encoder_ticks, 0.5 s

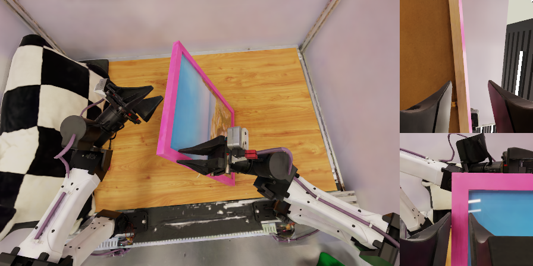R joints 51 60 41 41 -27 14, 161 27 374, 17 93 33, 99 -16 -7, 21. L joints -14 69 48 33 35 -111, 326 95 390, 64 -75 17, 8 29 95, 44. Camera 59 -8 844, 32 -2 -95, -8 -100 -1
2630,2735,2509,2518,1743,2205,21,1888,2838,2597,2426,2442,783,44

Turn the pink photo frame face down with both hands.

2628,2736,2510,2530,1730,2175,0,1884,2838,2590,2450,2433,784,44
